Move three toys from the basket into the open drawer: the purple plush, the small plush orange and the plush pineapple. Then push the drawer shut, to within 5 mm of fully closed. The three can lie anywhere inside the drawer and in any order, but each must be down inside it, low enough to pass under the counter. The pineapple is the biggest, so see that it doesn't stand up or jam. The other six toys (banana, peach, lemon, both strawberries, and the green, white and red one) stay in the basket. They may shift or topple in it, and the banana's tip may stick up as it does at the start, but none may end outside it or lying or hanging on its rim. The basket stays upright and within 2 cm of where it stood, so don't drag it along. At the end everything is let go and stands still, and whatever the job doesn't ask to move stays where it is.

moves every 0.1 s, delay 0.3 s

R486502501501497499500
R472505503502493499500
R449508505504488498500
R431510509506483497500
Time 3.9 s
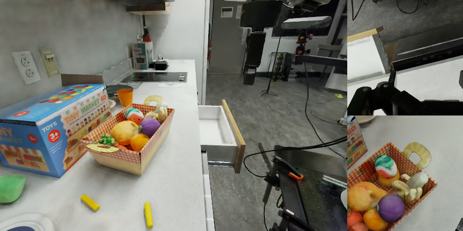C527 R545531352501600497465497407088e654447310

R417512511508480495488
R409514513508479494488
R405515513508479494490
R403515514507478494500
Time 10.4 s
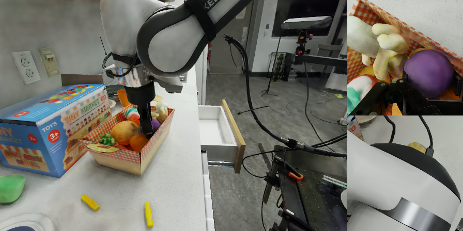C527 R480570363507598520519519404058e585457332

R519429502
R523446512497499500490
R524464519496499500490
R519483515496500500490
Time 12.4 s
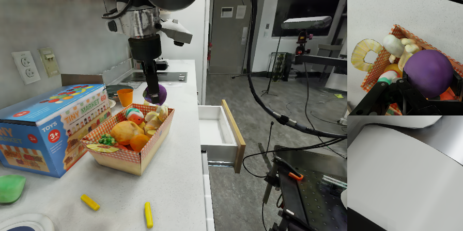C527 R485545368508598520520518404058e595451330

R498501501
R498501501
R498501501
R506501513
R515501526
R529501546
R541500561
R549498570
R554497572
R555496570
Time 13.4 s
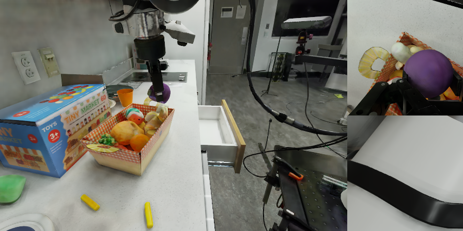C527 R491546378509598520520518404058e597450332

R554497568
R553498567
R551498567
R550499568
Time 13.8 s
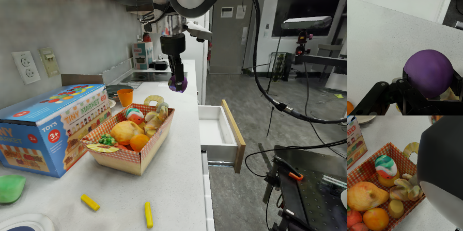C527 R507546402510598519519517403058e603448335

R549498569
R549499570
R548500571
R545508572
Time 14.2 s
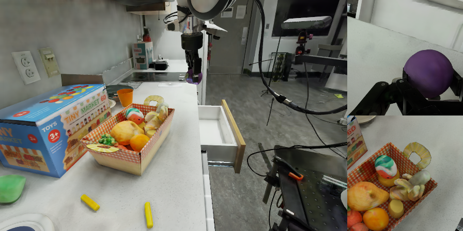C527 R523545424509598519519517403058e607448338

R541516574
R534533572
R529548569
R519566557
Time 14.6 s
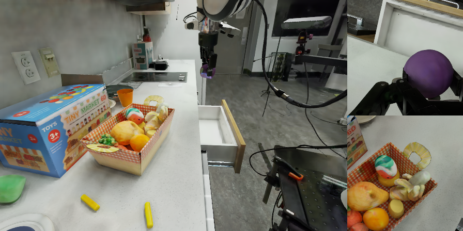C527 R540546444508598519519517403058e608449343

R511579547
R502587533
R496590523
R493591516
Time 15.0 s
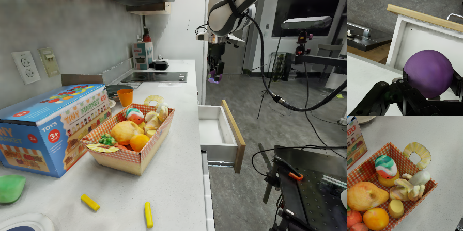C527 R550562460507598519519517403058e604454353

R492590512
R493588510
R493586509
R493573509
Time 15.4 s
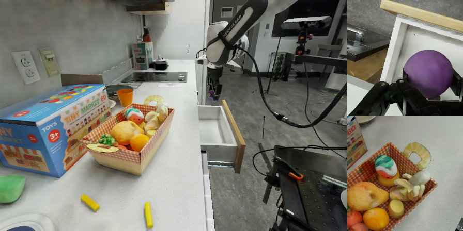C527 R551590464508598518520516403058e596464364

R492561510
R492547510
R492537509502502502490
R492523508502502502490
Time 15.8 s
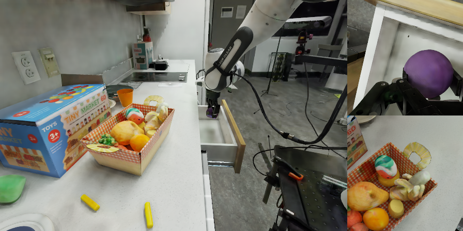C527 R552613463508598518521516404058e590475371

R493513506502502502490
R493505506502502502490
R494501505502502502490
R494500505
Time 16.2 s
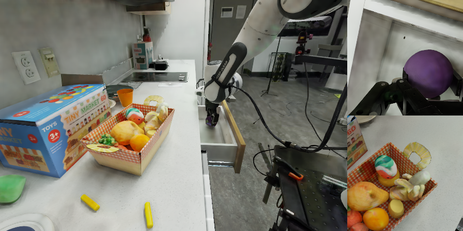C527 R552623463508598518521516404058e587481375

R494501504
R495501503502502501522
R495501503502501501522
R496501502501501501522
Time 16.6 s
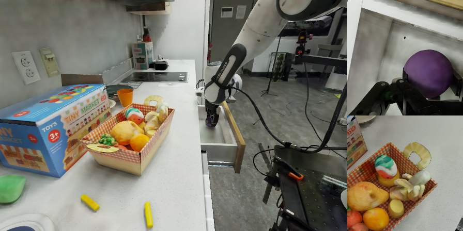C527 R552623463508598518521516404057e587482375

R497502502501500500515
R498502501501500500506
R499502502
R499501501
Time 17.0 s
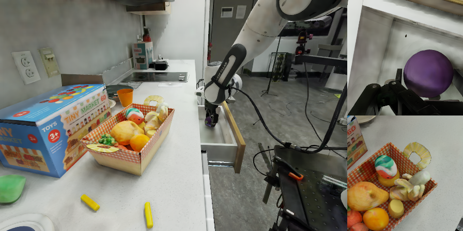C527 R550623464507598519519518403080e587482375

R500501501
hold
hold
hold
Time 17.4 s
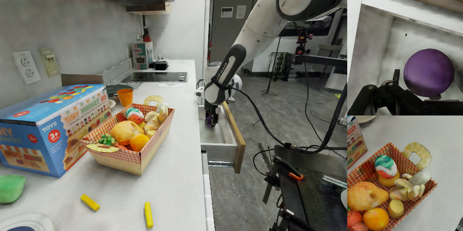C527 R550623464506598520519518404079e587482375

R501484500
R501469498
R503443496
R505421493
R508405488497501499500
R511397484495502499500
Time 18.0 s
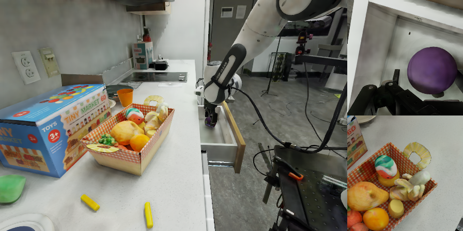C527 R549619466505598521520520404079e588479374

R513397481494502499500
R513399479494501499500
R509404475493501500500
R504408471493501500500
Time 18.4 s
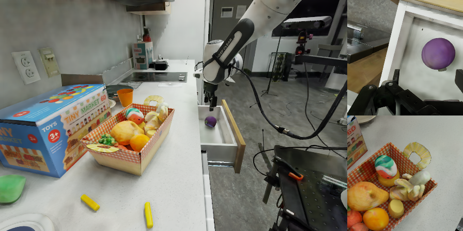C527 R548592468506598521517520403079e594468367

R491415460492501501500
R479422450492501502500
R466439436491502503500
R459453426491502503500
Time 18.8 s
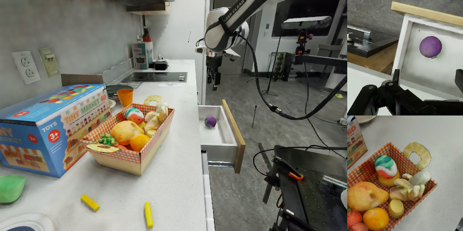C527 R549564464506598518514516402079e602457357

R454472419491502503500
R452485417492503502500
R453494415492503502500
R454499414492503502500
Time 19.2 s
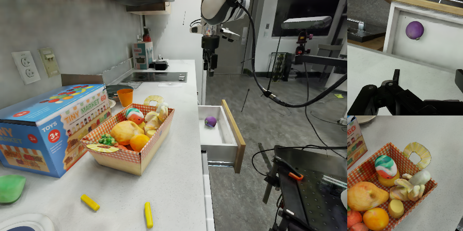C527 R536547448504599512512512401079e605452348

R456500414492503502493
R458499414492503502493
R459498414493503501494
R460497414493503501500
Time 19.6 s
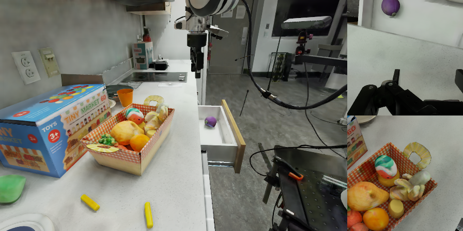C527 R518547427503600508509508401078e604450343

R460496414493503501500
R460496415493503501500
R460496417492503501500
R459496419492503501500
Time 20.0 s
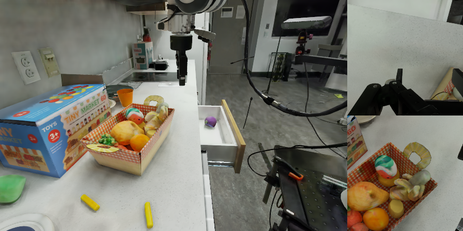C527 R502547404501600504507504400072e601450339

R456498420492503500500
R453500421493502500500
R455515428493502499500
R457528435493502499500
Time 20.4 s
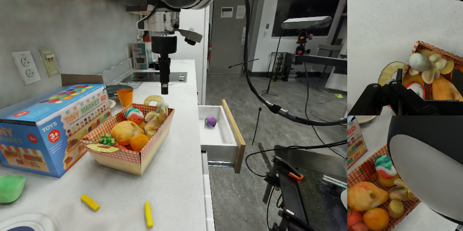C527 R489546380498600500504500400072e598451335

R471537454494502499500
R482540472495501499500
R491528486496501500500
R497514494497501500500
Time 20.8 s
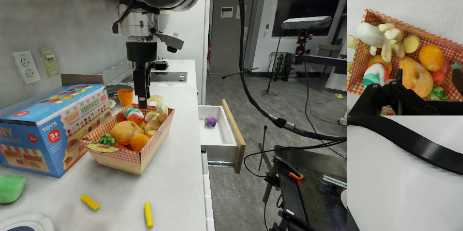C527 R476552360498600497502497400072e592453333

R499502495
R501496495
R501495495
R502496494
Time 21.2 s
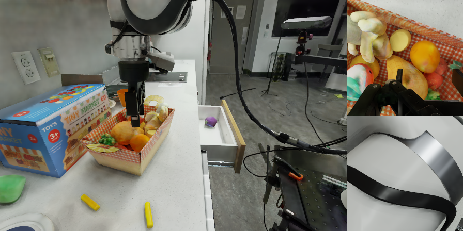C527 R474560358498600496501496400072e587456334

R503497495
R503498496
R504498497
R504498498
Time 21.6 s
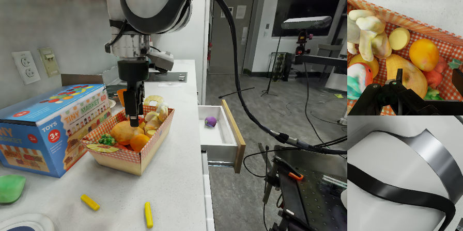C527 R473559357498600494500494400072e587456334

R504498498
R504499499
R504500499
R503501500
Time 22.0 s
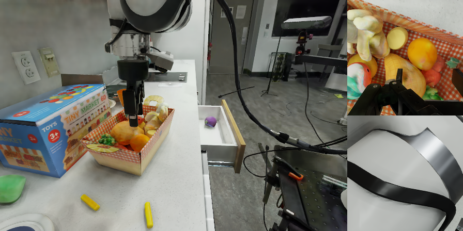C527 R473559357497600494500494400072e587456334

R503501500
R502501500
R502501500
hold
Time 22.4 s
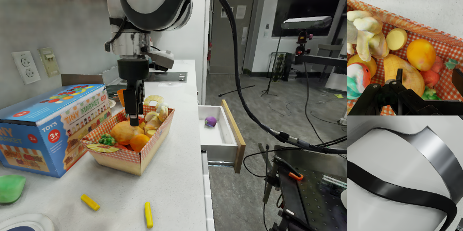C527 R474558356498600493501493400072e587456334

hold
hold
hold
hold
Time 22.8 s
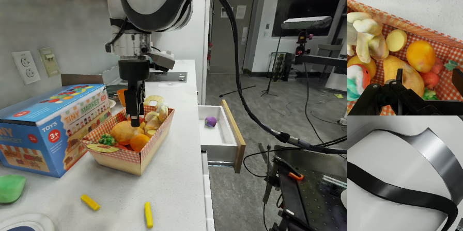C527 R474559356498600493501493400072e587456334

hold
R498516500
R497532499
R495543499
R492549499
R490546500
R490540500
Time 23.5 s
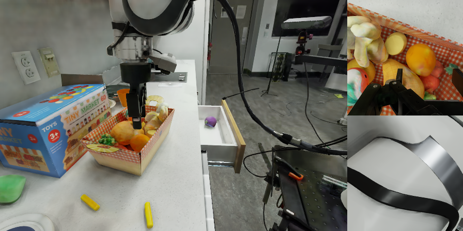C527 R476563356499600493501493400072e586456334

R492534501
R493530500
R494521501
R493514501
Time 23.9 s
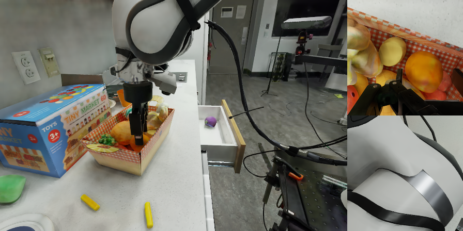C527 R475575355499600493501493400072e583459335

R493508502
R493506503
R493505503
R493505503
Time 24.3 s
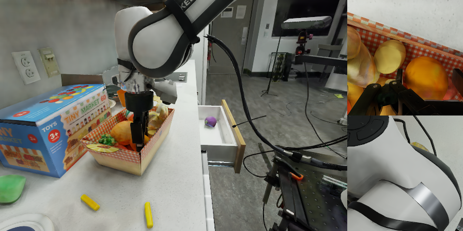C527 R476579354499600492501492400072e581460336

R494505502
R495505502
R496503502
R497501502
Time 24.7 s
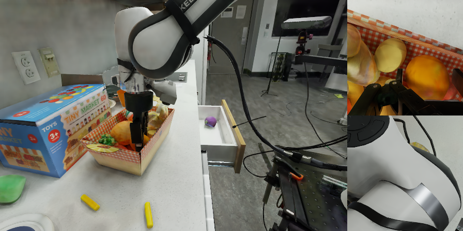C527 R475579355498600493501493400072e581460336

R497499501
R497498501
R498498500
hold
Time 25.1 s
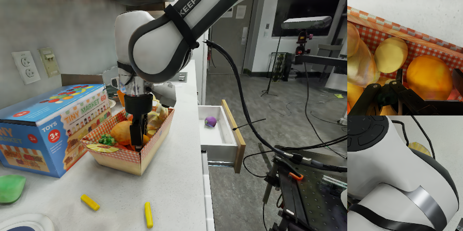C527 R474581355498600493501493400072e580461336

hold
hold
hold
hold
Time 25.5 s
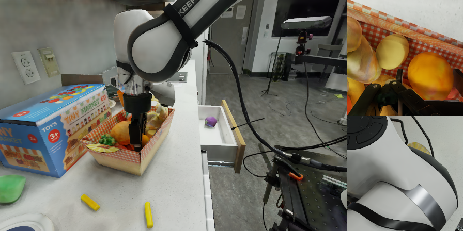C527 R473580355497600494501494400072e580461336

hold
R501499499500501499460
R501499499500500499460
R501499499500500499460
R501499500499500500460
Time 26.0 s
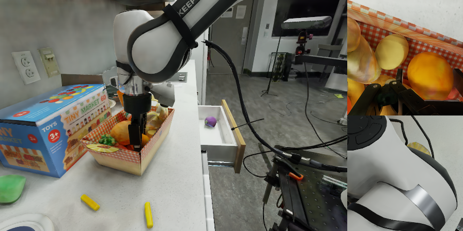C527 R473580355498600494501494400070e580461336

R501500500499500500460
R501500500499500500460
R501500500499500500460
R502488501
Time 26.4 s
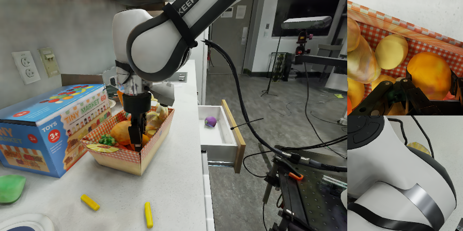C527 R474580355498600494500494400049e580461336

R503477501
R504457502
R506441502
R508424503
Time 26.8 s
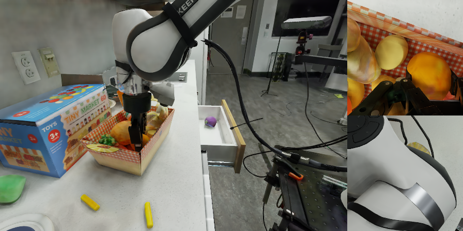C527 R474579355499600494500494400049e581461336

R510414503
R517419511
R524428519
R525452524
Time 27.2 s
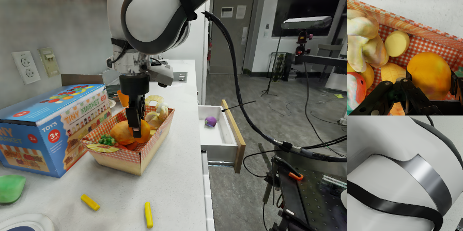C527 R474562357499600495500495400049e586457335

R523472525
R515488516498498501490
R509497507498498501490
R505500499498497501490
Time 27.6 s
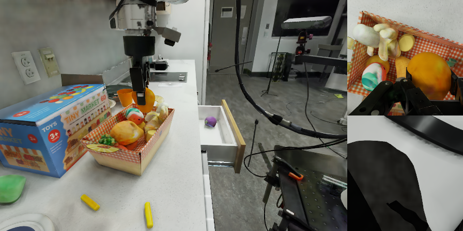C527 R480543364499600495498495400049e593452333

R504500496498497501490
R504500496498497501490
R503500496498497502490
R503500497
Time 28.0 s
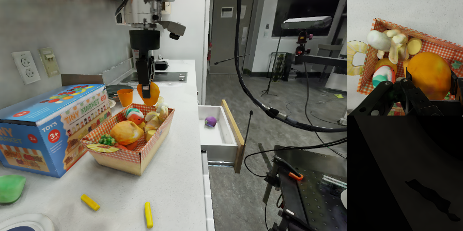C527 R481542367499600495498495400049e595452334

R503499499
R503498500
R502498501
hold
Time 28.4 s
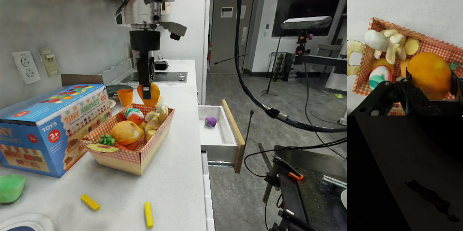C527 R482543366499600493501493400049e595451334

hold
hold
R498501500
R498501500
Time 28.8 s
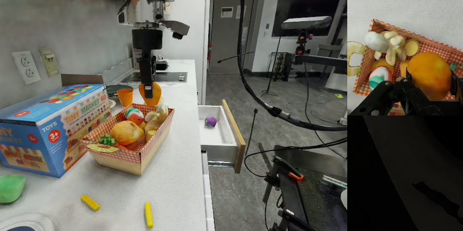C527 R482542366498600493501493400049e596451333

hold
hold
hold
hold
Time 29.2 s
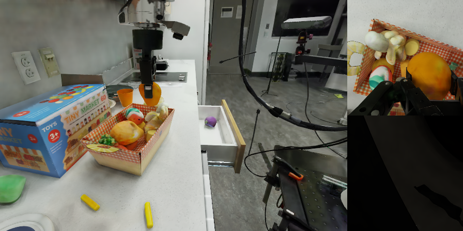C527 R482542366498600493501493400049e597451333

hold
R509500511
R519500523
R535500541
R549499553
R559498561
R563497563
R564497561
R563498560
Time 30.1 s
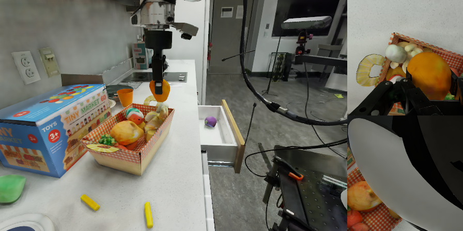C527 R493543381498600493500493400049e600449335

R562499559
R561499559
R560500559
R559501560
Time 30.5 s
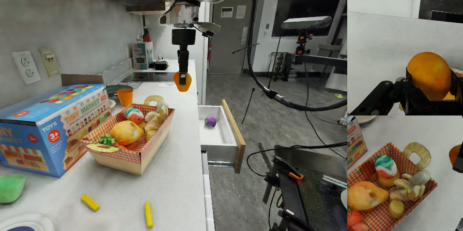C527 R511543401498600493500493400049e607447336

R557510559
R555518559
R547537554
R539553551
